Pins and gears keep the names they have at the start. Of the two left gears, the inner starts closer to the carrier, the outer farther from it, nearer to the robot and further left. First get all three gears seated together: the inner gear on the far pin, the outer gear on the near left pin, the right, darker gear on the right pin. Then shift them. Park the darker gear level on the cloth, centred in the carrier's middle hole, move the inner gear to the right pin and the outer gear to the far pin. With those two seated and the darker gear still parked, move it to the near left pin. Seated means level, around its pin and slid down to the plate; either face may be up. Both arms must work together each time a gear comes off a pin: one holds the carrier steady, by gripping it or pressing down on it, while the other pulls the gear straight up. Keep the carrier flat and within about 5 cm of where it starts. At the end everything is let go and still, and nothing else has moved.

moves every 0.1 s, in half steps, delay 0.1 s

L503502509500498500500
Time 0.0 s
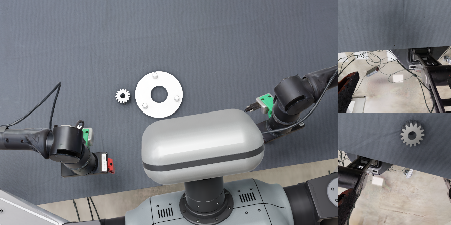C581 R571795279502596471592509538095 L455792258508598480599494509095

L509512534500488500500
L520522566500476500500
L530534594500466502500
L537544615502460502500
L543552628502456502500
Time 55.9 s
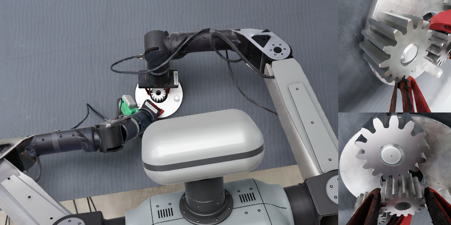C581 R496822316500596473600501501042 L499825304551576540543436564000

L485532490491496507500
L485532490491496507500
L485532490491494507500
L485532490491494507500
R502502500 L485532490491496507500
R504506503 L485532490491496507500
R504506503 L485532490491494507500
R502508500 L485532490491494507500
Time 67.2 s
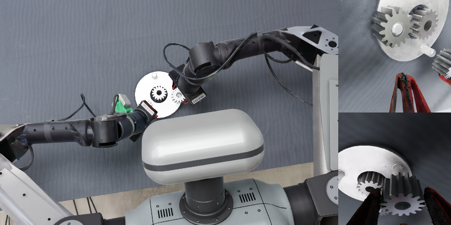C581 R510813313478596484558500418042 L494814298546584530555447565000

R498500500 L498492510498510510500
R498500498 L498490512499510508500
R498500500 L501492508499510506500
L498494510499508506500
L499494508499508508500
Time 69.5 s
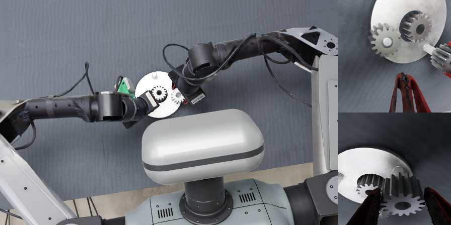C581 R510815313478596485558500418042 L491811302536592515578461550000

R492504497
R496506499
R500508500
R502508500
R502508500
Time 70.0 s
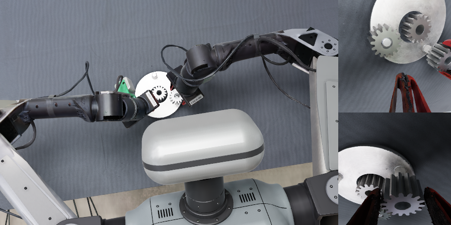C581 R509816313478596485558500418042 L491811302536592515578461550000

R502508500
R500510500
R500510500
R500510500
R500508500
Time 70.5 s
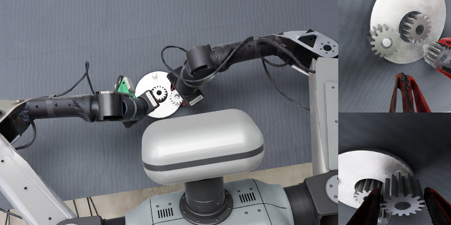C581 R509818313479596485558500418042 L491811302536592515578461550000

R500508500
R500508500
R500508500
R500506500
R500506500
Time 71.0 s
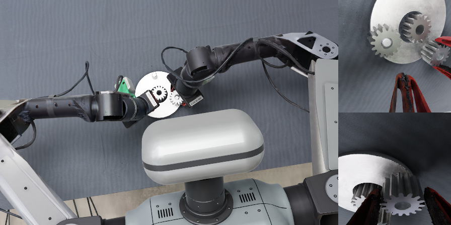C581 R509820313479596485558500418042 L491811302536592515578461550000

R500506500
R500506500
R500506500
R500506500
R500506500
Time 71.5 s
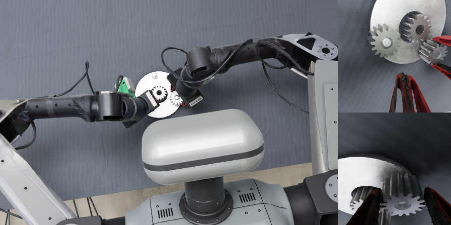C581 R509821313479596485558500418042 L491811302536592515578461550000

R500506500
R500506500
R500506500
hold
hold
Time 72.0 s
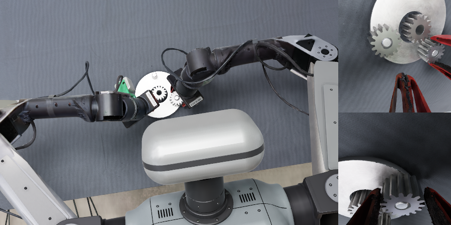C581 R509823312479596485558500418042 L491811302536592515578461550000

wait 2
R500498500500502500514
R500494500500502500514
R500476500500502500513
R500460502
R507448523493486507500
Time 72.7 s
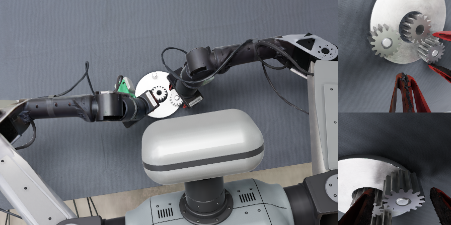C581 R508821313478596485557500418055 L491811302536592515578461550000

R511448546488474514500
R513468547493488509500
R514490530
R506500503
hold
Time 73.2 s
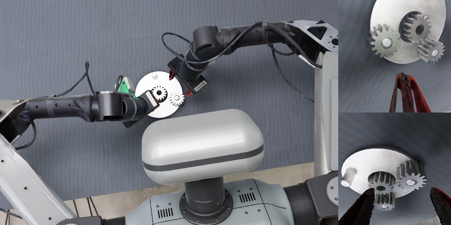C581 R509812318474594477566500425055 L491811302536592515578461550000

hold
R504502501
R505506505496494501500
R506508513491486503500
R507510521489484504500
R504508525489484508500
R502506525488484512500
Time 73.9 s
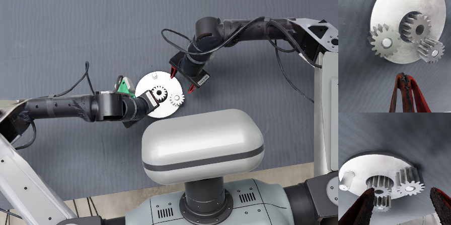C581 R511814321474592469574498433055 L491811302536592515578461550000

R502504525488486512500
R501502520490490511500
R498502512495494507500
R497500504
hold
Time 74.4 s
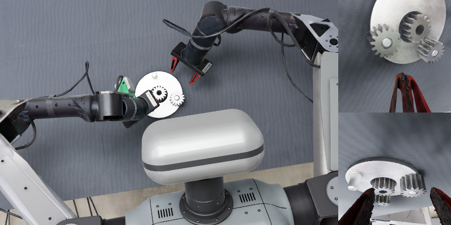C581 R512814326470587460580500441055 L491811302536592515578461550000

hold
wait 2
L500502502499504504500
L495510507498512512500
L492518513497522520500
L489520519494532527500
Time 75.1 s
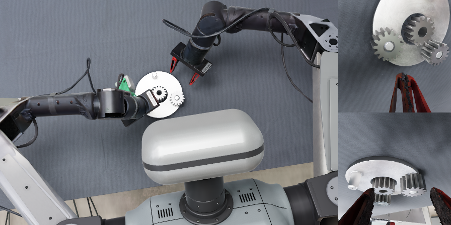C581 R511814326470586460581500441055 L491812303533593513581464547000

L491518519491540531500
L493512519489544533500
L496506514488546528500
L500498510486542524500
L501496506487532518500
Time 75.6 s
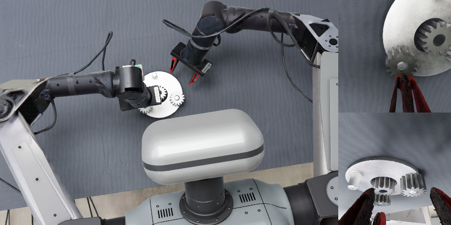C581 R511814326470586460581500441055 L486816306508600496599493513000

L505494505492520511500
L504496501495508503500
hold
hold
hold
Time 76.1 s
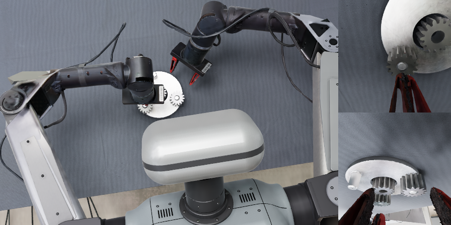C581 R511814326470586460581500441055 L486815307500600491600500501000

hold
R494504497500500500460 L500508500500500500540
R491506495500500500460 L502516500500500500540
R489508490500500500460 L502522498500500500540
R491508491500500500477 L505522495500502500534
R493508493500500500493 L505522497500502500521
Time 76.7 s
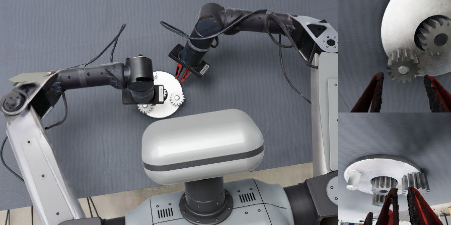C581 R510815325470586459581500441004 L486817307500600491600500501049

R495508495 L504522499500500500509
R495510495 L502524498
R494512497 L503524496
R496510497 L503522496
R498514500 L503514496
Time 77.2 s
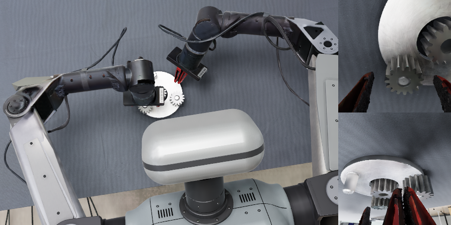C581 R509817323470586459581500441000 L486822307499600491600501501064

R500518500 L504506499
R500520500 L504502499
R500518500 L504502499
R500514502 L504502499
R500514500 L504502499
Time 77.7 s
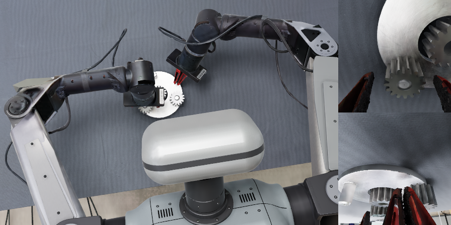C581 R508821323470586459581500441000 L486823307499600491600501501064

R500512500
R500512500
R500510502
R500510502
R500510500
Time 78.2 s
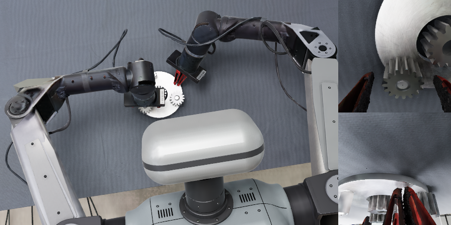C581 R508824323470586459581500441000 L487823307500600491600500501064

R500508500
R500508500
R500506502
R500506502
R500506502
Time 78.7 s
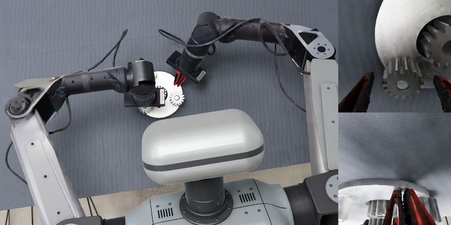C581 R508825323470586459581500441000 L487823307500600491600500501064

R502508502
R502510502
R502512500
R502514500
R502516500
R502518500
R502520500
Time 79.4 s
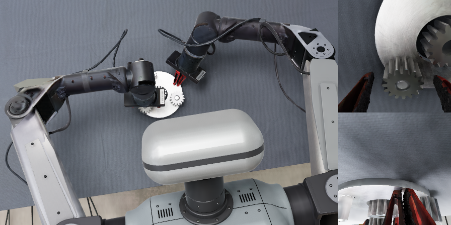C581 R508825323470586458581500441000 L487823307500600491600500501064

R502520500
R504520501
R504520501
R504520501
R504520501
R504520501
R504520501
R504520501
R504520501
R504520501 L500500500500500500460
R504520501 L500500500500500500460
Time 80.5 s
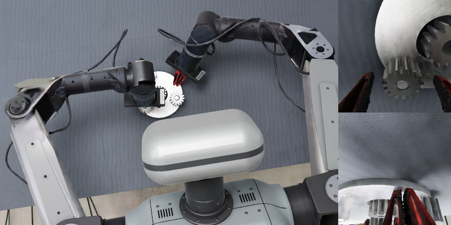C581 R508825323470586458581500441000 L487823307500600491600500501057

R504520501 L500500500500500500460
R504520501 L502500500500500498460
R504520501 L502500500500500500460
R504520501 L502500500500500500460
R504520501 L502494500
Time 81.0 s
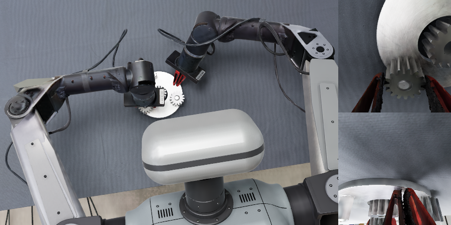C581 R508825323470586458581500441000 L486823307499600491600501501042

R504520501 L502488500
R504520501 L502480500
R504520501 L502474502
R504520501 L502468502
R504520501 L500468502
R504520499 L499466504
R506520499 L499466504
